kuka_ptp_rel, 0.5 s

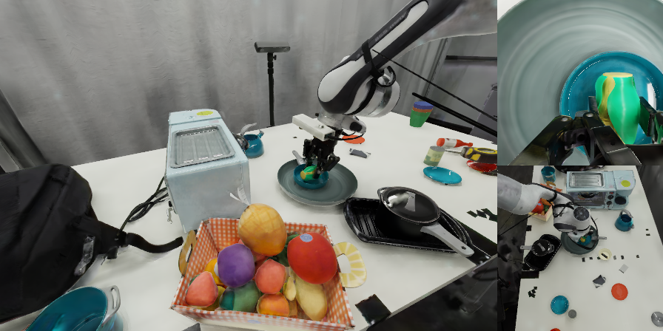R joints 3 59 -6 -80 30 143 81, 737 18 44, 12 23 -96, 97 -24 7, 42. Camera 413 511 434, 68 -50 -53, -62 -79 -6

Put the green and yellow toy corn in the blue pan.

PTP_REL {A1 0.00, A2 0.10, A3 -0.03, A4 0.18, A5 -0.23, A6 -0.13, A7 -0.07}
GRIP(56.8)
